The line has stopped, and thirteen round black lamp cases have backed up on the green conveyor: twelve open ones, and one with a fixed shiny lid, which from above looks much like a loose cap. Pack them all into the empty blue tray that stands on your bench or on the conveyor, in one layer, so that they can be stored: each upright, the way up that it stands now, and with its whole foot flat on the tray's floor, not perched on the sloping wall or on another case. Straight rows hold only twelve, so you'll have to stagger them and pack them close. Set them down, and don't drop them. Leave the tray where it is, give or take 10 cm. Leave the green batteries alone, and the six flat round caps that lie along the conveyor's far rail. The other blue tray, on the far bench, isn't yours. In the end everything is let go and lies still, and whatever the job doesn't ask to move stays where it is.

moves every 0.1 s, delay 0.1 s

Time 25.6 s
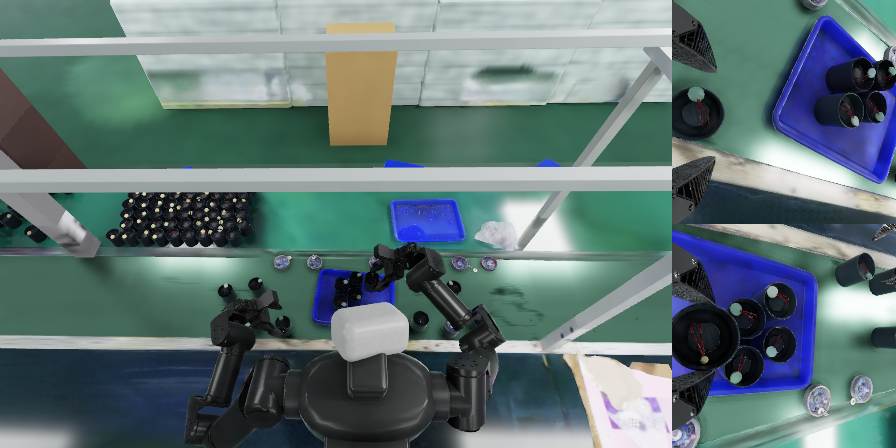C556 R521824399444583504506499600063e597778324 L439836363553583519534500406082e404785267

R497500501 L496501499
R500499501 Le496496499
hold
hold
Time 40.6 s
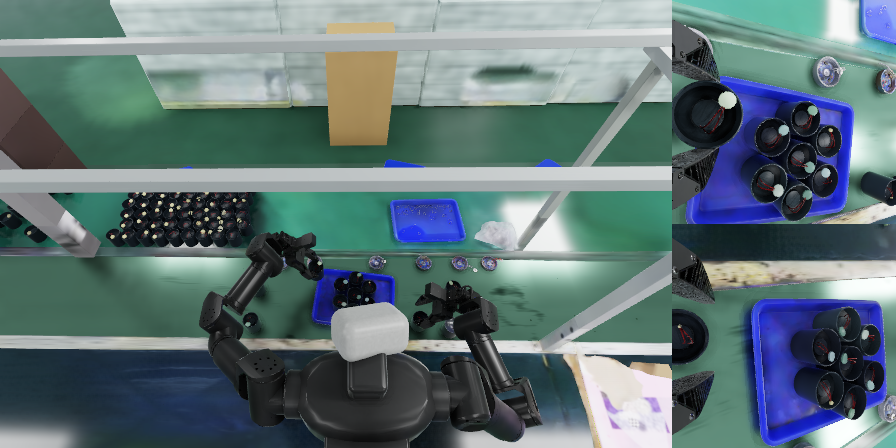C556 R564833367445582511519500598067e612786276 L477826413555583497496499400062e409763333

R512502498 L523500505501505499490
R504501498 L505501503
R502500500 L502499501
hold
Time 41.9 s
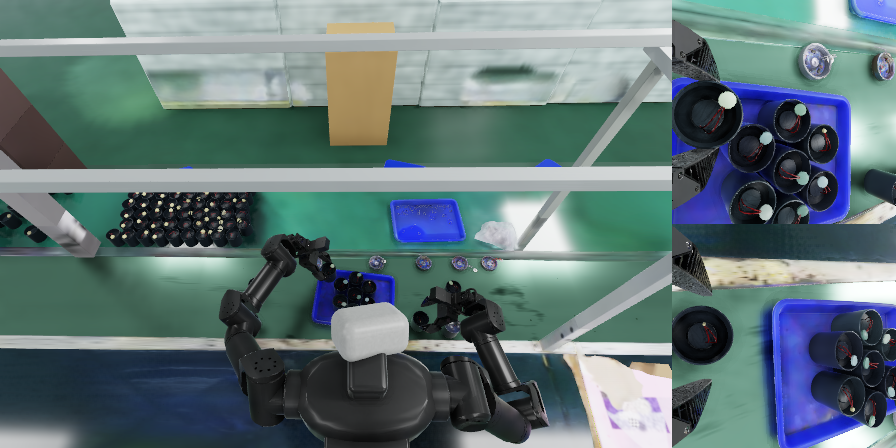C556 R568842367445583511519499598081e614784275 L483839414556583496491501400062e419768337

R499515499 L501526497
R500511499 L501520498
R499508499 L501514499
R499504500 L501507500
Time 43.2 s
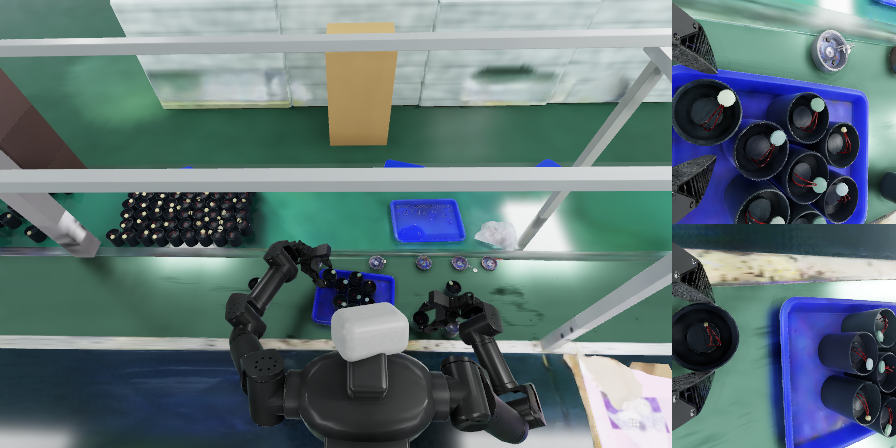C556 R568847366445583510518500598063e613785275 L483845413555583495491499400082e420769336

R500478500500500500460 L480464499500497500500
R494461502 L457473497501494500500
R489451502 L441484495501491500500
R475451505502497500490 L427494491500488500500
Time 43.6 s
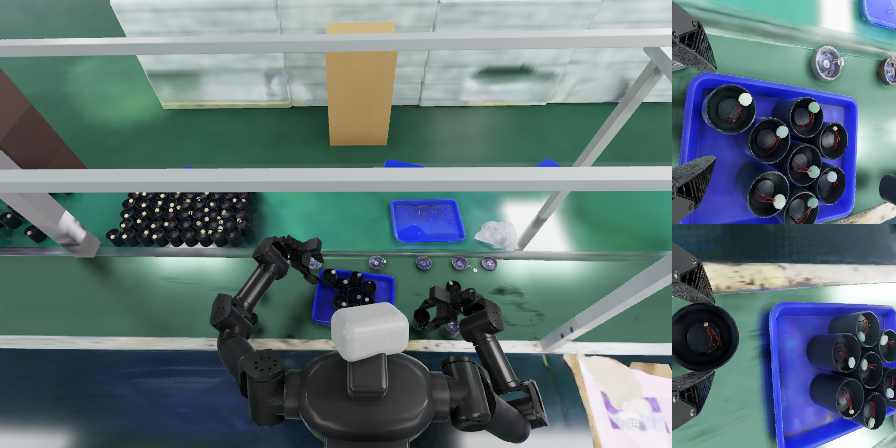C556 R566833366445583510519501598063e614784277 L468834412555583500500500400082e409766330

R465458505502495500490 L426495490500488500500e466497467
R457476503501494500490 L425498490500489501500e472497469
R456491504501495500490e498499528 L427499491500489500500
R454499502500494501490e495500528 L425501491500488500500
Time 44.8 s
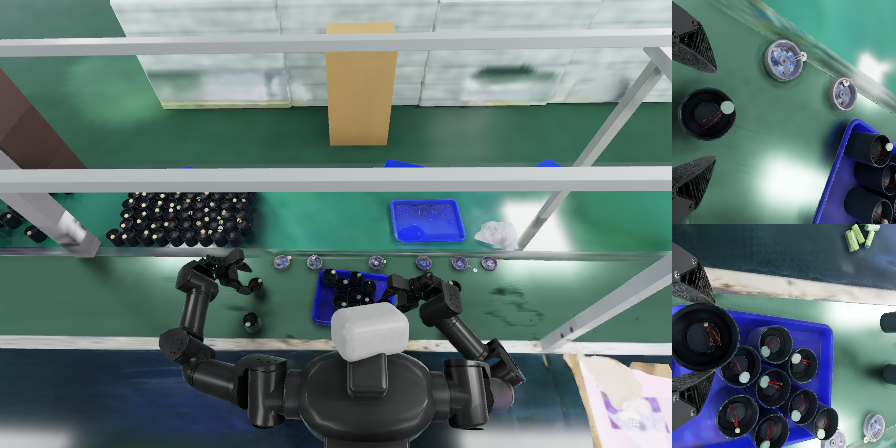C556 R530824370444583504506500600063e607786299 L404836405552583519534500406082e390761311

hold
hold
hold
R499507499 L500503500
R499514500 L501506500
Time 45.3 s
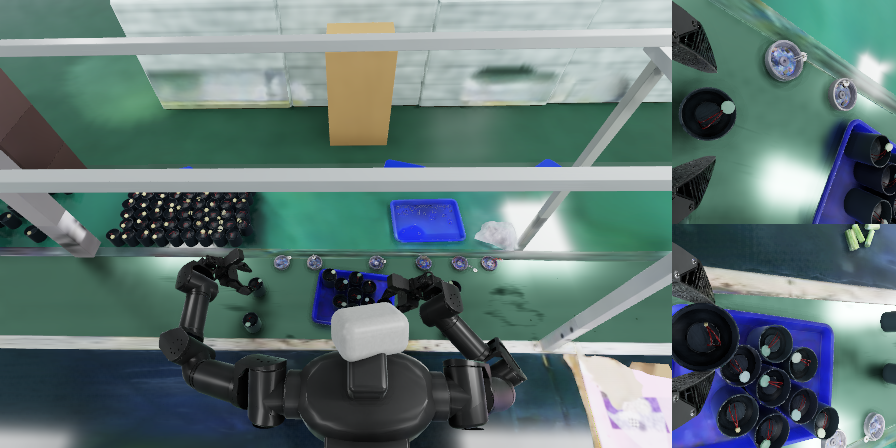C556 R531824370444583504506499600063e607786299 L404836405552583519534500406082e390761311

R499523499 L500511500
R499527499 L499514500
R499530498 L499516500
R498530499 L500515501
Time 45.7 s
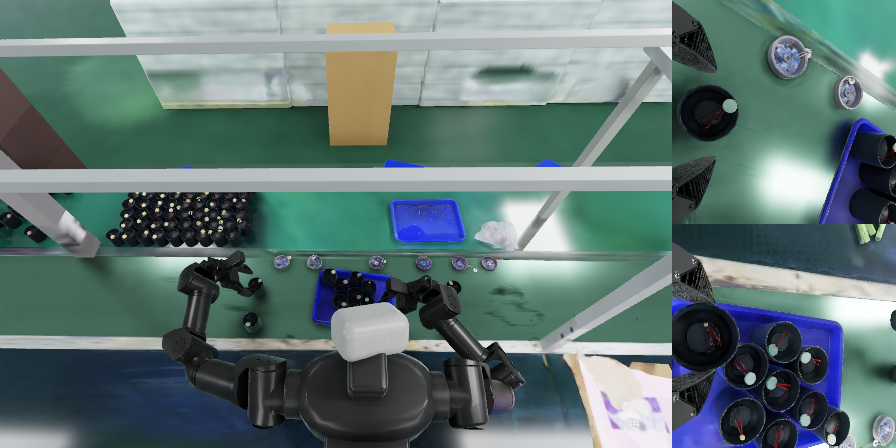C556 R530834371444583504506499600063e606788296 L404841405552583519534500406082e392763312

R498528499 L500514500
R498526499 L500513500
R499520499 L499509501
R499514498 L499506501
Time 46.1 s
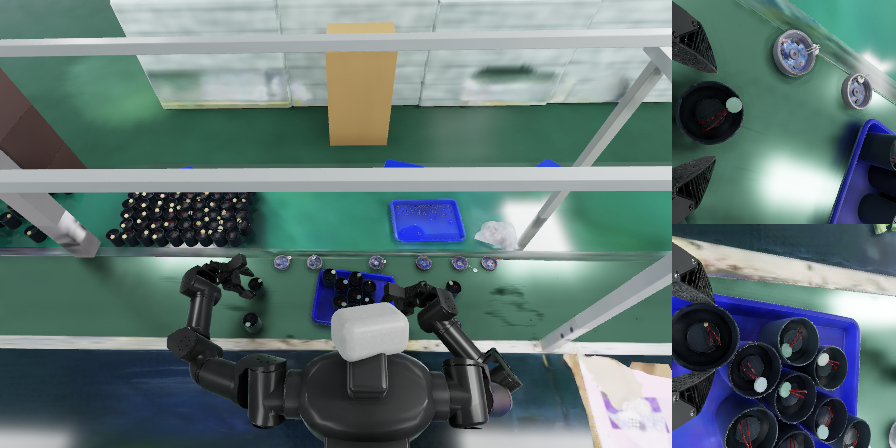C556 R530844371444583504506499600063e605789294 L405846405552583518534500406082e393765314

R499506499 L499502501
R499502498
hold
hold
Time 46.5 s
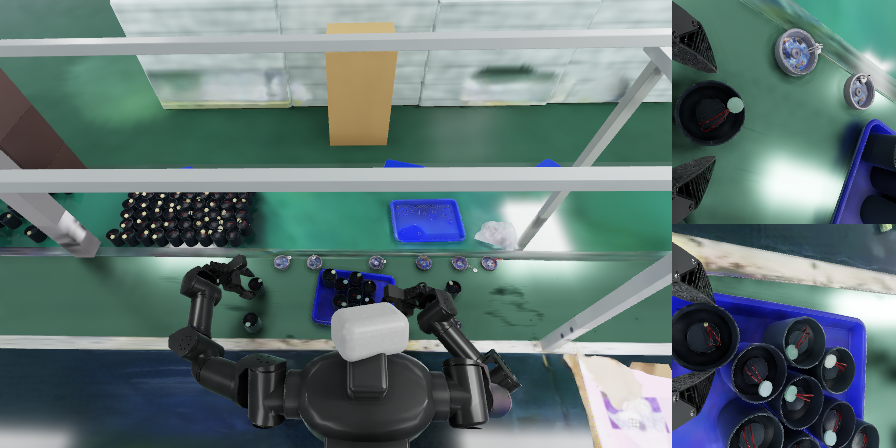C556 R530846371444583504506500600063e604790294 L404847405552583519534500406082e394765314

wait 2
R499500500500500500519 L500500500500500500460
R500500500500500500519 L500500500500500500460
R500490500500500500517 L500500500500500500460
R500480500500500500508 L500500500500500500460
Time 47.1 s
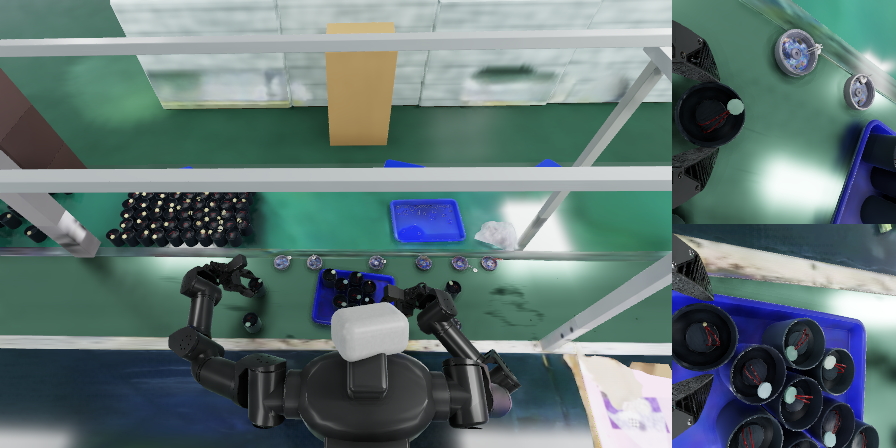C556 R529844370444583503506500600079e605789294 L404847405552583519534500406062e394765314

R508471501 L500489500500500500460
R517467501 L500478500500500500460
R533476499501502500500 L509460500
R545487496501503500500 L519449498
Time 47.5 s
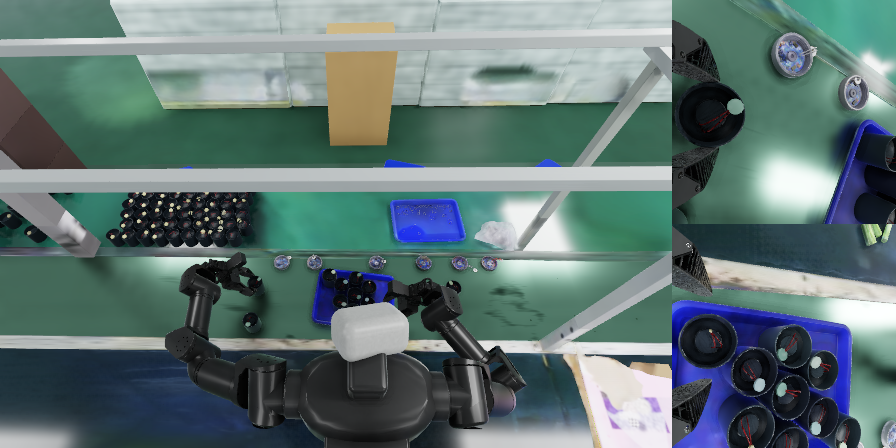C556 R535833370443582504506499600081e610786292 L405839404552583518535499406062e391762311

R555496492500504499500 L541449496
R556496492500504499500 L557456494
R557498492500504499500 L569474491500503500490e499504494
R557500493500504499500e513488471 L571487491501503500490e507515501
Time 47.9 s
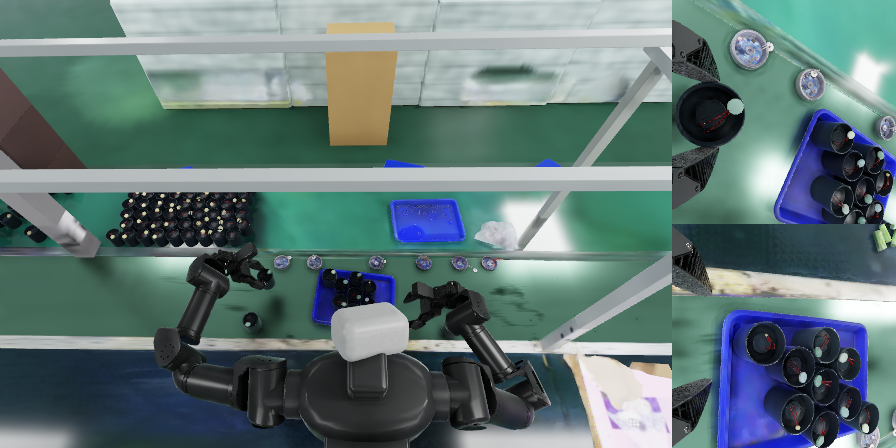C556 R556831366444582507510499600081e618780282 L425822402551584519535499406062e386758307

R558503492499504499500e509490473 L574495492
R557503492499505500500 L573497491
R558504492499505499500 L573500491
R559506492499504499500 L575502491
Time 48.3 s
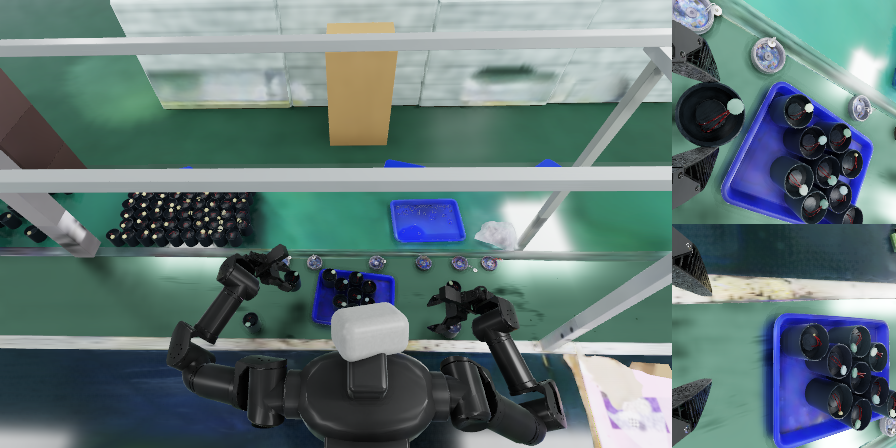C556 R578831362444582509514499599081e622775272 L453822399551584519535500406062e392765310

R554507492499504500500 L569503492
R550507493499504499500 L564504492
R533505495 L542502495e524518512
R519503497 L525500496e515512506
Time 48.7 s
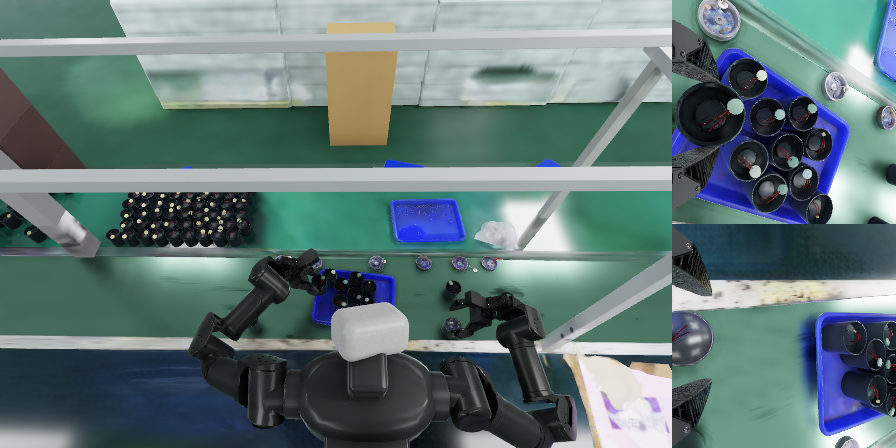C556 R596834360445583511518499598081e624772268 L477824396552583518533500406062e401773316

R507501498 L510500499
R504500499e504495499 L504500499
Re503495499
R502501500
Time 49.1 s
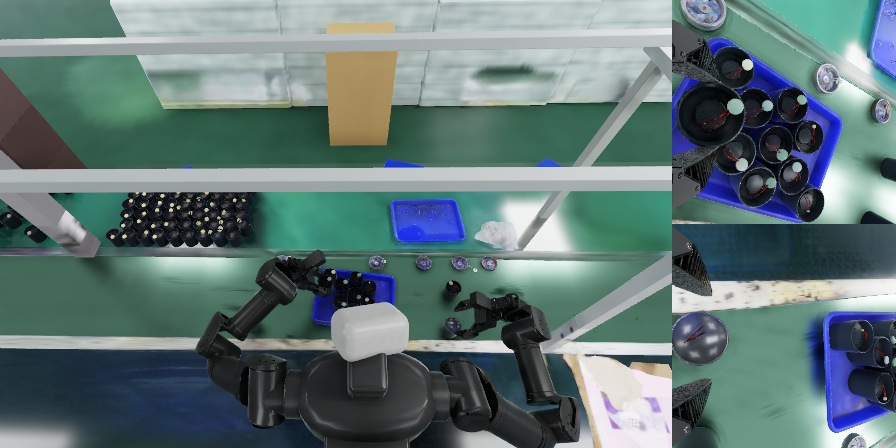C556 R598834359445583511518499598081e625771267 L479824395552583518533500406062e404775317

hold
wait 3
R501503501 L500506500
R502507502 L501513500
R502511501 L500522499
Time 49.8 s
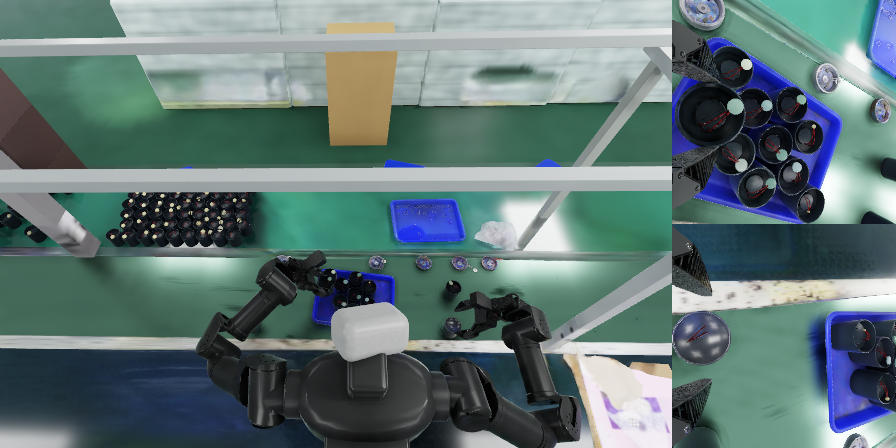C556 R599835359445583511518500598081e625771268 L479826396552583519533501406062e404776316

R500513500 L500527499
R500515500 L500531499
R500516500 L501532499
R500514500 L501530498
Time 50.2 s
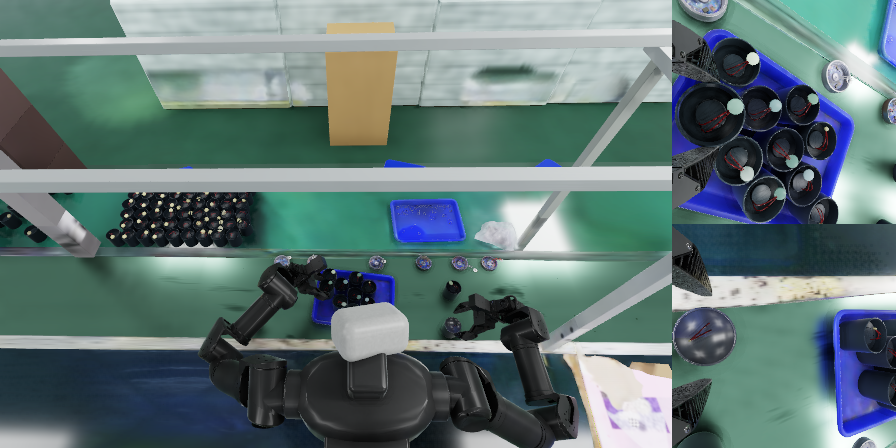C556 R599841360445583511518499598081e624772269 L480837396552583519533501406062e406779314

R499513500 L501527498
R500509500 L500520499
R500506500 L499514499
R500503501 L499507500
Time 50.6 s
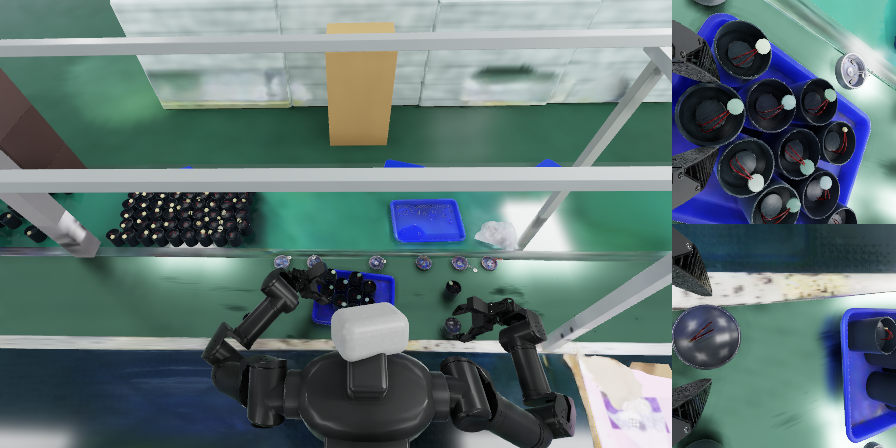C556 R599845359445583510518500598081e624773270 L480845396552583519533500406062e407781312

L499503500
hold
hold
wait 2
R500500500500501500460 L500500500500501500514
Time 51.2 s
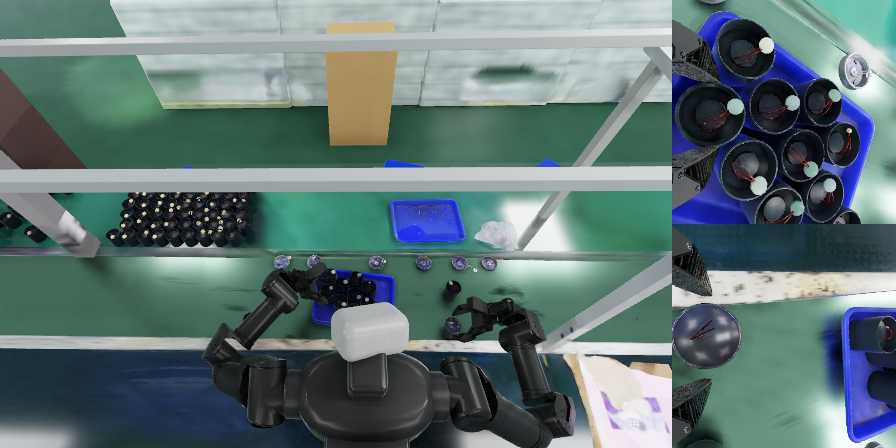C556 R599845360445583510518500598081e624773270 L480846396552583518533500406062e407781312

R500500500500501500460 L500500500500501500506
R500500499500500500460 L500490500499500500505
R501500500500500500460 L499481500
R500489500500500500460 L493472498
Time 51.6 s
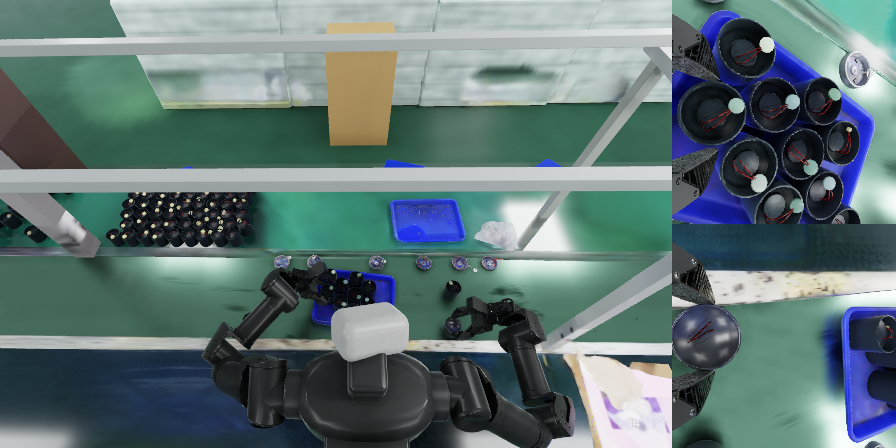C556 R599845360445583511519500598062e624773269 L480843395552584517533499406068e406780312

R500478500500500500460 L484469495
R492460505501498500490 L466477488
R484449508501496500490 L452488482
R465450516501492500490 L441496478
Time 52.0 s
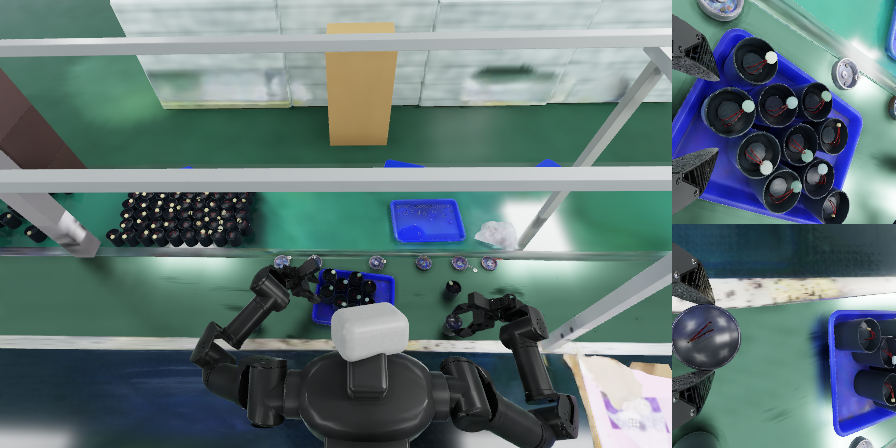C556 R595832360445583509516501599062e625771272 L468834391553583517532499405068e397774307

R451456522501489500490 L440496477
R440473525501486500490 L439498476e473476458
R438487526501485500490e497499553 L439499476e477474460
R437496525501485500490e487505555 L439501476
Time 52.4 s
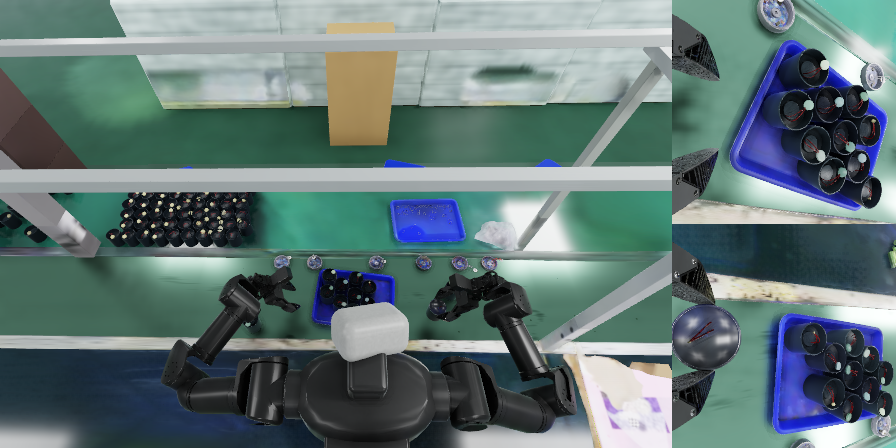C556 R573820370444583499499500600062e625770287 L445833382554583517532499405068e386764292

R439498527501486500490 L437502476
R437500527500486501490 L437505476
R437501527500486501490 L437506476
R442502525501487500490e466502550 L442507477e502502472
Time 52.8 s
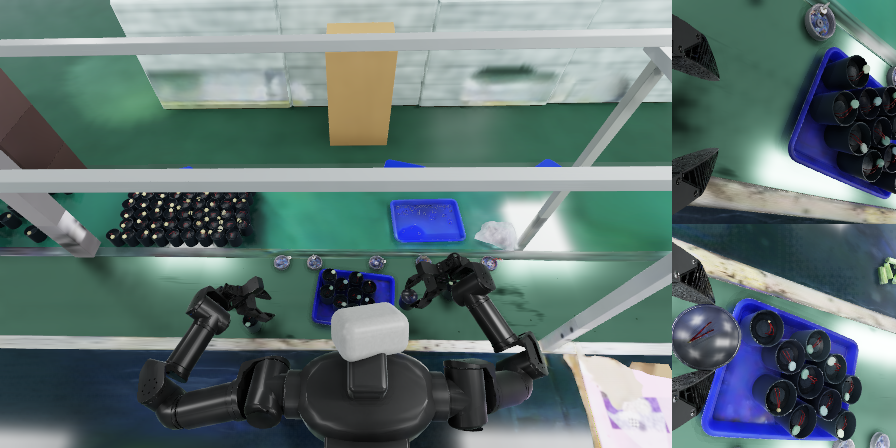C556 R549821381445583489480500598062e616774308 L421834372553583517531499405068e380756280

R447504522501488500490e468496545 L447507480500498501500e505507477
R467503515500492500490 L467505487
R482502508500496500490 L481503494
R495501504 L493501498
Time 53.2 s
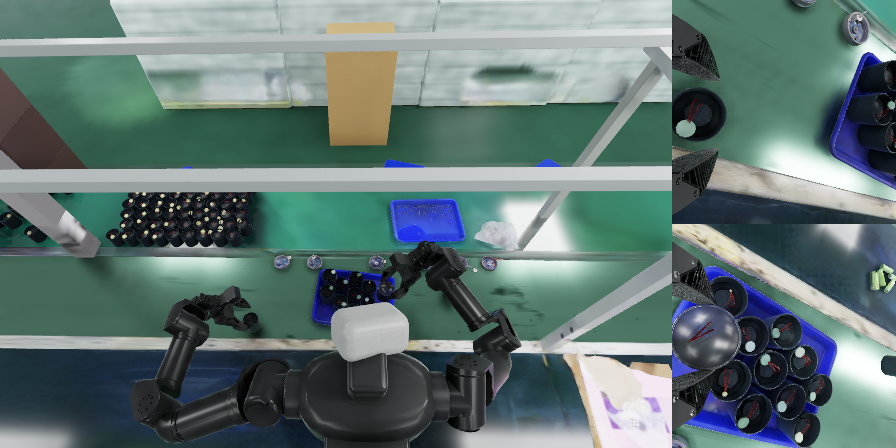C556 R534822388446583483469499595062e606774321 L406836367552583518533500406068e381756273

R497500501e502495504 L497501499
Re503495502 L499500499
hold
hold
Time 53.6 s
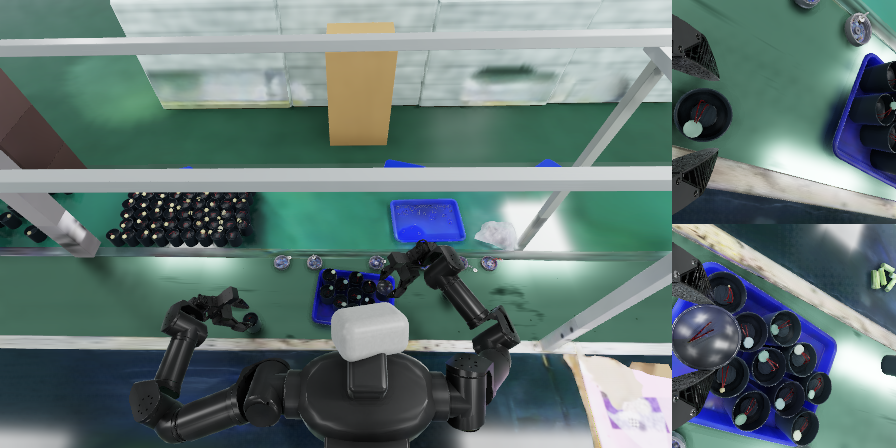C556 R533822388446583483468499595062e606773322 L405836367552583518533500406068e381756273

hold
hold
R501506500 L500504500500500500515
R501513500 L500508499500500500515
R500522500 L501512499500499500512
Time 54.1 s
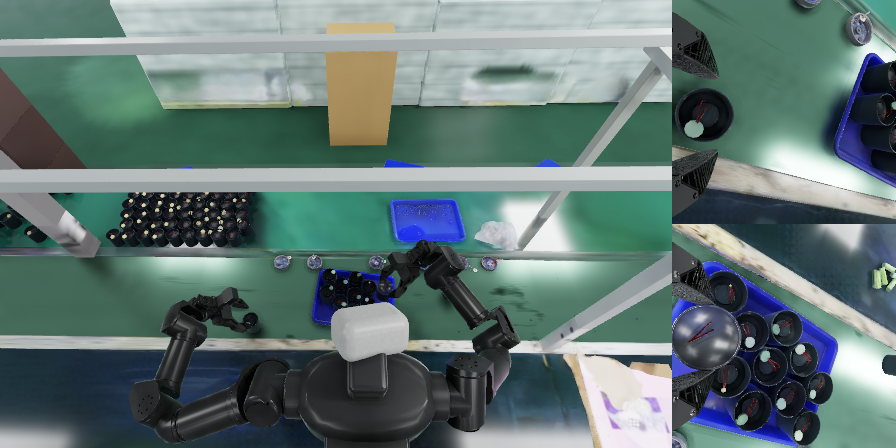C556 R534824388446583483468499595062e605774322 L405837367552583518533500406078e381757273

R499527499 L501515500500499499505
R498529498e498502500 L501517500
R498530498e497502501 L500517500
R499527498 L501516500
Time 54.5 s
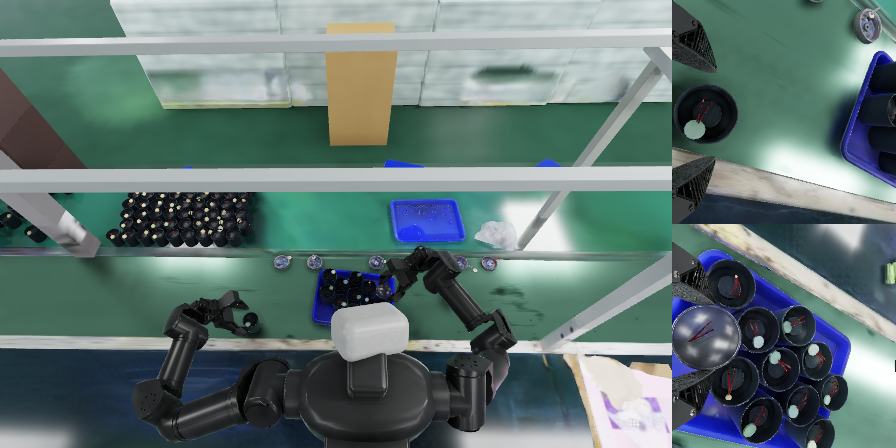C556 R533836388446583483468499595062e604776322 L405844366553583519534500406082e382759274

R499525498 L501515501
R498519498 L501511501
R499513499 L500507500
R499506500 L500503500
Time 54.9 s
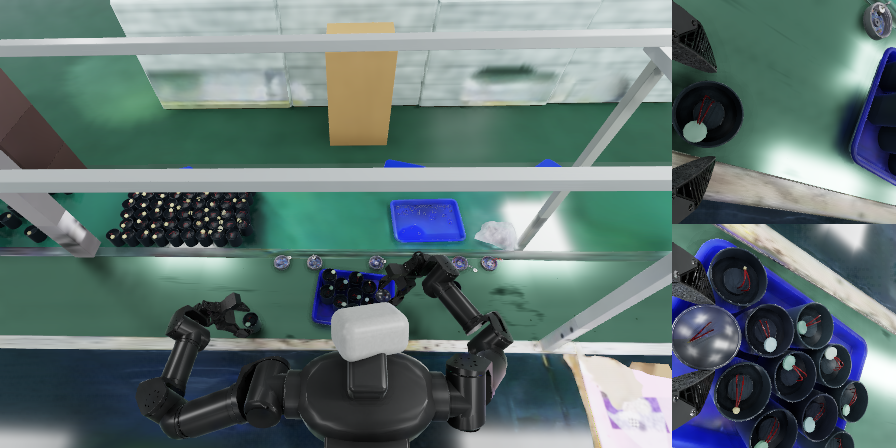C556 R533844388446583483468499595062e602777322 L405848366553583518534499406082e383760276

R499502499
hold
hold
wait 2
R500500500500500500514 L500500501500500500460
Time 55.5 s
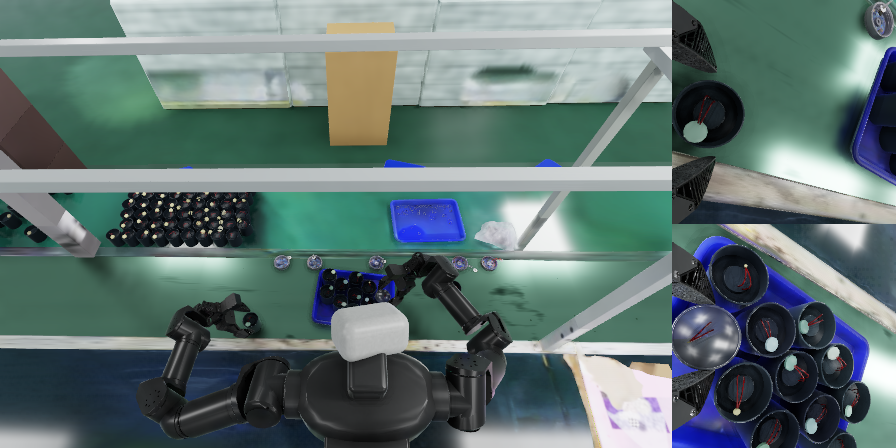C556 R533844388446583483468499595062e602777322 L405848366553583518534499406082e383761276

L500500501500500500460
R500490500 L500500500500500501460
R500481500500500500496 L500500500500500501460
R508473503500502500492 L500489500500501500460
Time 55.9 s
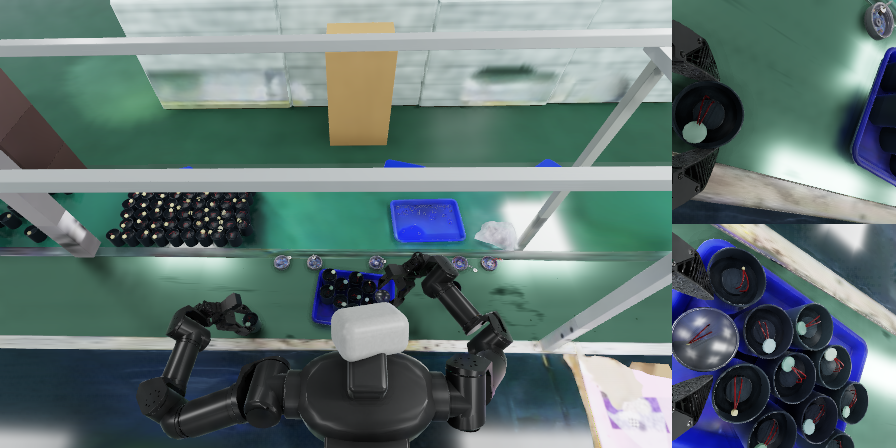C556 R533841387447583482468500595074e604776321 L405848367552583519534500406062e382760275

R516470505500504500493 L500478500500500500460
R534478508501509500500 L509460504
R547487509501513500500 L519448504500498500490
R557495509500515499500 L540448509501496500490
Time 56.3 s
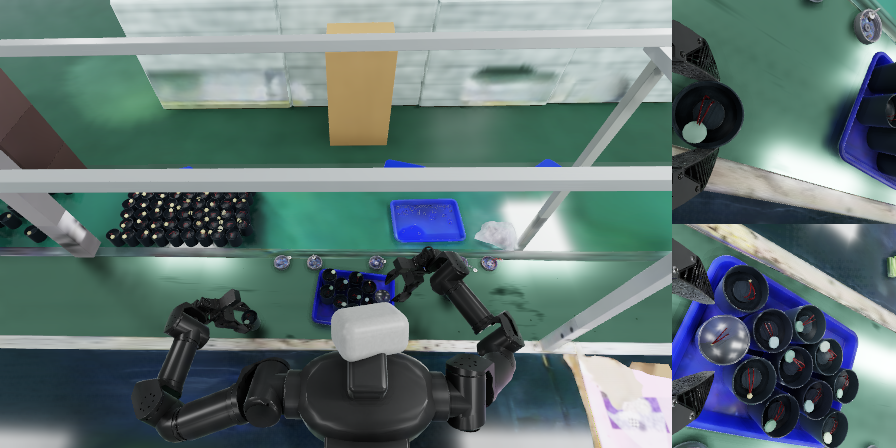C556 R545832390445583489479499598067e611773317 L408835367552584518536498407062e381757273

R557495509500515500500 L556454512502494500490
R558497510500515500500 L568472511501494499490
R559499510500516500500 L570485512501493500490
R559500509499516500500 L572495510500494500490e507522530
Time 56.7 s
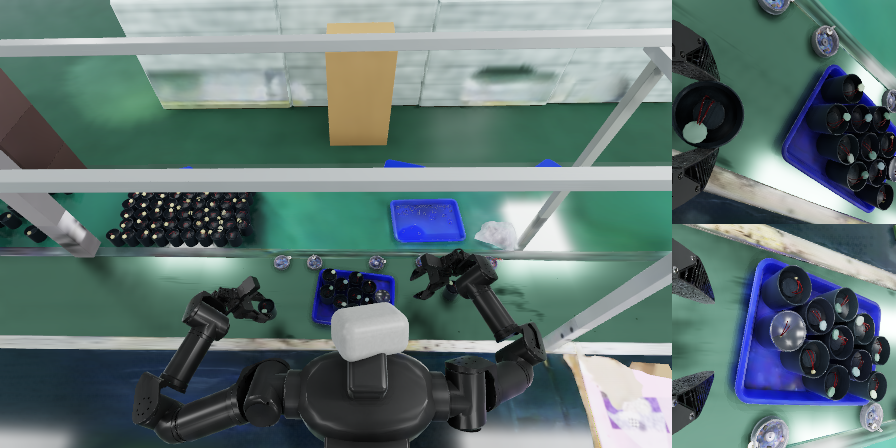C556 R568831393444583501501499600067e620768309 L431824372548584526549499413062e382759276

R559502509499515500500 L572496510501495500490e516535537
R559503510500515500500e507498487 L575498511501494499490
R559504509500516500500e505500488 L576499512501494499490
R554505508500515500500 L572500511501495498490
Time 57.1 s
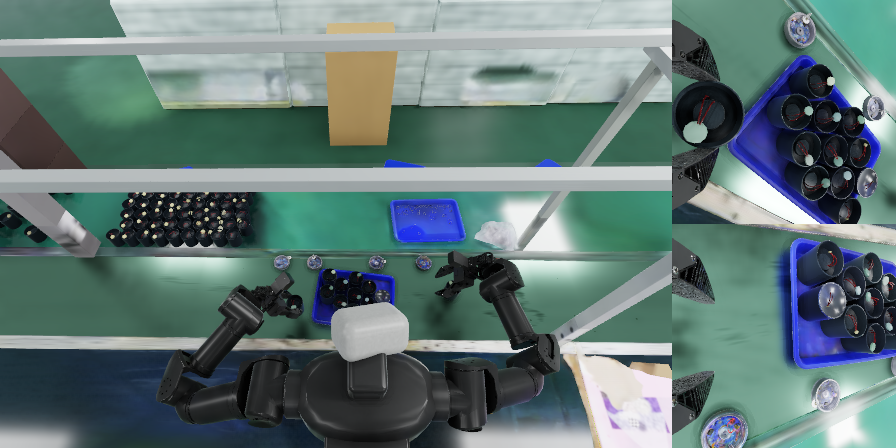C556 R592832397445583513523500597067e624766304 L458825376543585532559500419062e391772291

R550506508500513500500 L567500510501496498490
R533504505500508500500 L544500507501498498490
R518502503500505500500 L522499505501499499490
R507499502 L507500502
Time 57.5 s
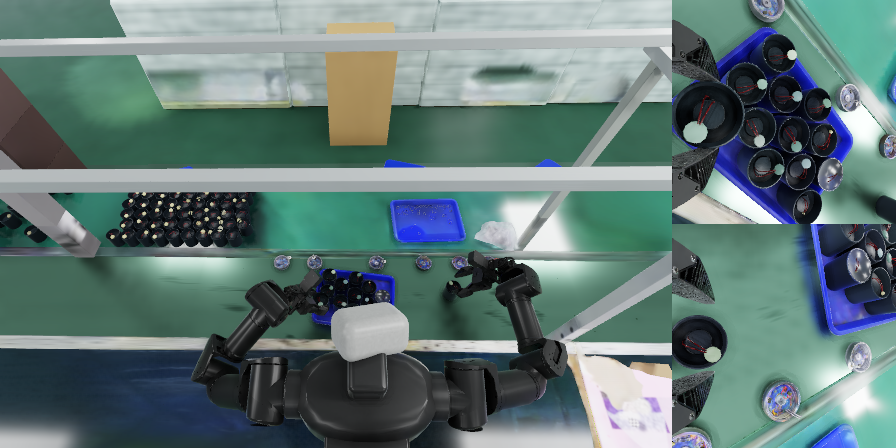C556 R606834399448583520535500594067e625765303 L476826379544583535563500422062e403782302

R503499501 L503500500e498497505
hold
hold
hold
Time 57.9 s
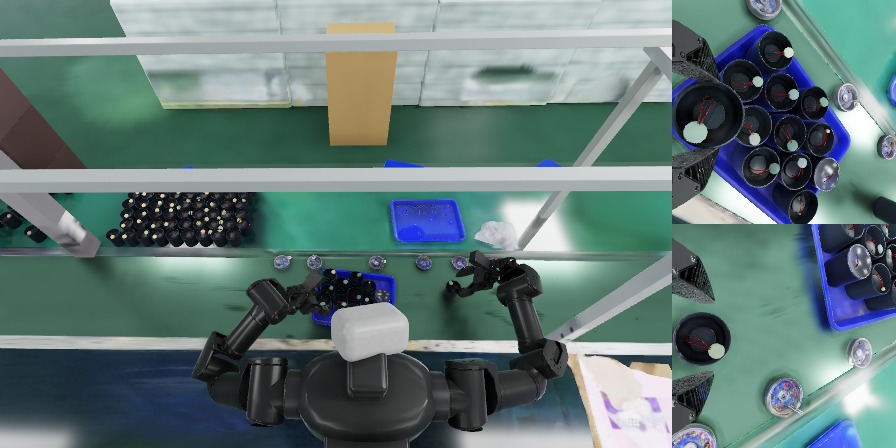C556 R606834399448583520535499594067e625765303 L477826379544583535563499422062e403782304

hold
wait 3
R500503500500500500514 L500506500
R500507501500500500514 L501513500
R500511501500500500512 L500523499
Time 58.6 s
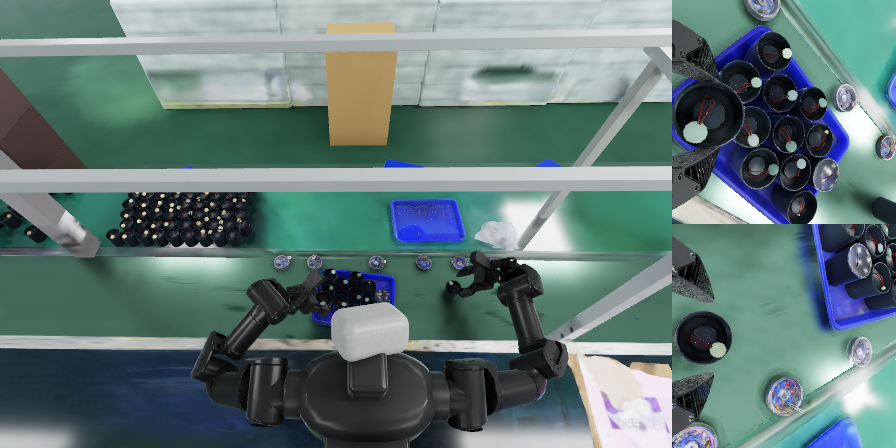C556 R607835399448583521536499593076e625766303 L477827380544583536563500422062e402781303

R499514500500500500505 L500528497
R499516500 L499532497e491493496
R499516499 L500533498e493494498
R499515500 L499531498
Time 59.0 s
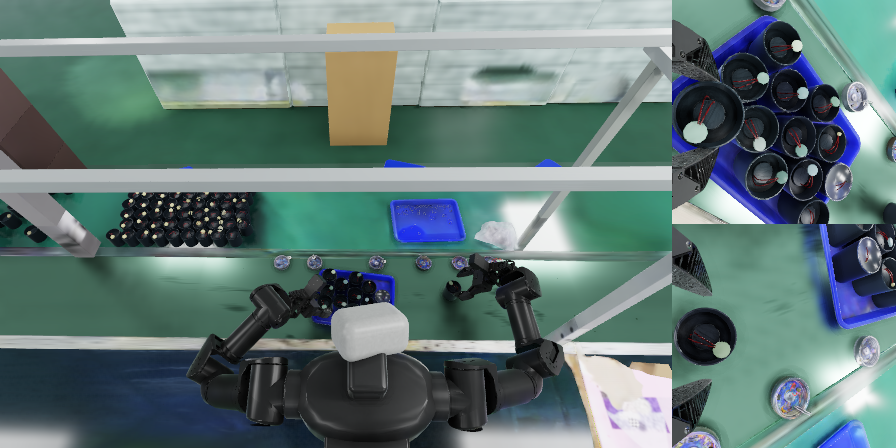C556 R607841399448583521536499593081e623768304 L478839380544583535563500422062e400780301

R499513500 L500527498
R498510500 L500521497
R499507500 L499516498
R499504500 L500508499
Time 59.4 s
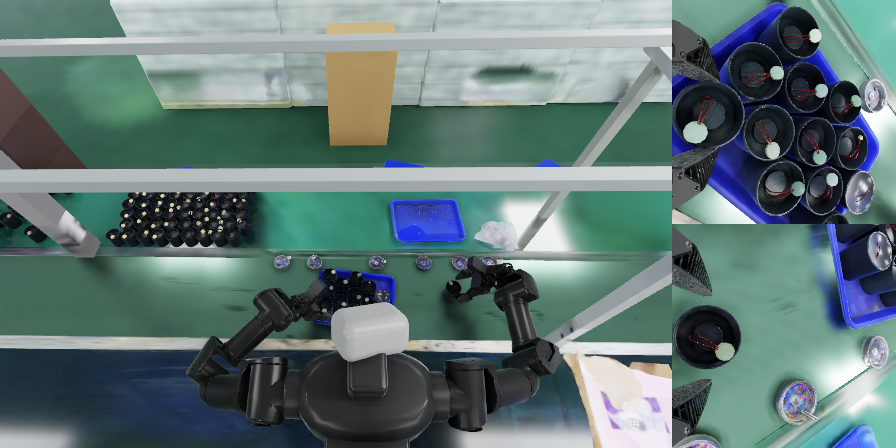C556 R607845399448583521536499593081e622769305 L478846380544583535563500422062e399780300

R499502500 L500503498
hold
hold
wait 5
R500500500500500500460 L500500500500500500521
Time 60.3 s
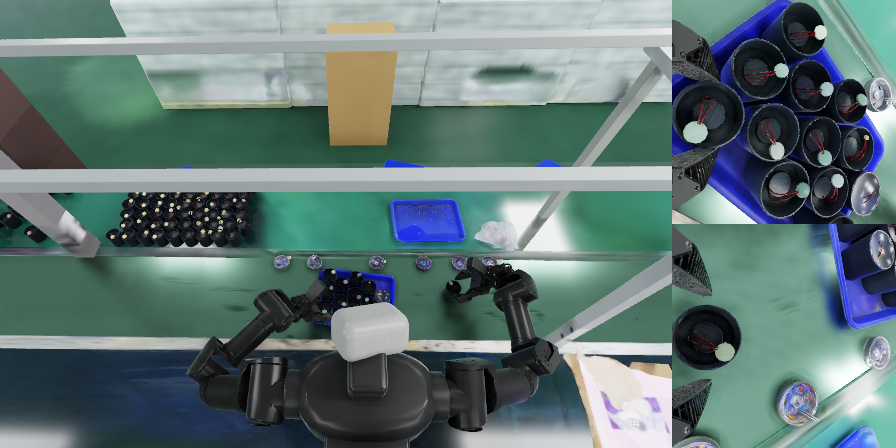C556 R607845399448583521536499593081e622769305 L478847379544583535563500422062e399780300

R500500500500500500460 L500500501500500500521
R500500500500500500460 L500489500500500500519
R500500500500500500460 L500479500500500500509
R500489500500500500460 L500461503
